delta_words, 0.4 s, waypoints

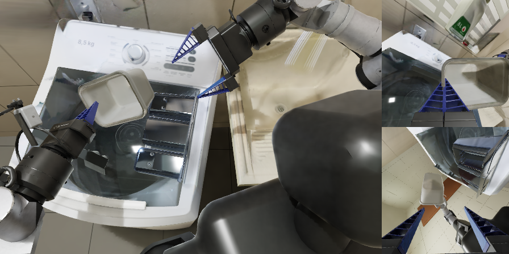R 4 467 326, -82 41 -40, 57 70 -43, 103. L -222 518 282, 27 19 94, 81 -58 -11, 2. Camera 988, 2 92 40, 100 -2 0

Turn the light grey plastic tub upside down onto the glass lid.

R left 43 up 3 near 9 tipnear 4 cw 1 tipleft 8 open 1 L right 46 up 8 near 11 tipaway 12 cw 2 tipright 6 close 2
